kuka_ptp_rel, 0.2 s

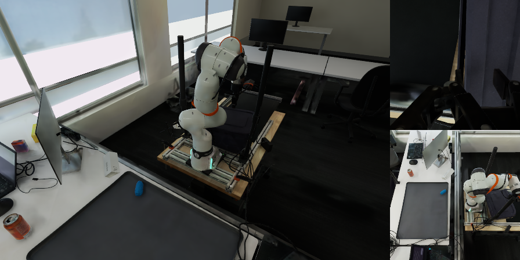R joints 46 22 138 -143 -17 123 -88, 422 16 253, -3 -2 -100, -97 -25 4, 44. Camera -782 -523 951, 66 48 -58, 59 -81 0

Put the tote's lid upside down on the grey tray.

PTP_REL {A1 0.11, A2 -0.07, A3 -0.11, A4 -0.06, A5 -0.01, A6 0.14, A7 0.01}
GRIP(44.7)
